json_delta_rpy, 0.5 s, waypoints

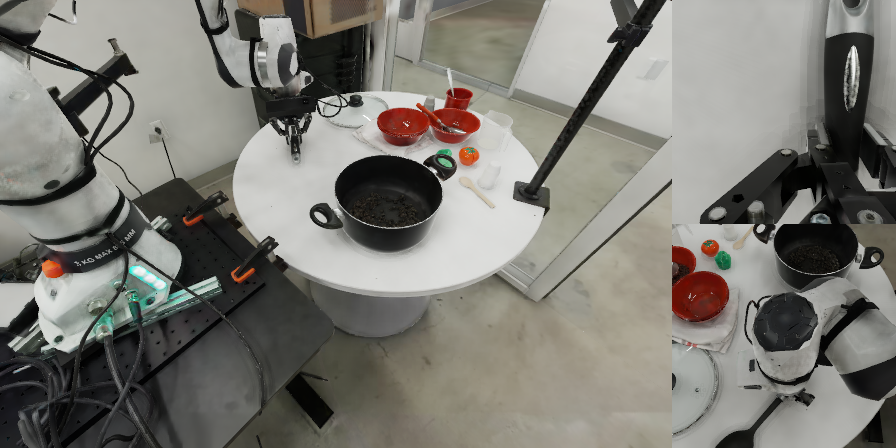R 537 219 20, 0 0 -100, -80 60 0, 26. Camera 62 -463 550, 45 48 -76, 70 -71 -4

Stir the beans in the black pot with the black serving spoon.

{"arm": {"position": {"x": -9.7, "y": -51.5, "z": 101.5}, "rotation": {"roll": -2.1, "pitch": 0.5, "yaw": 0.7}, "grip": 0.00}}
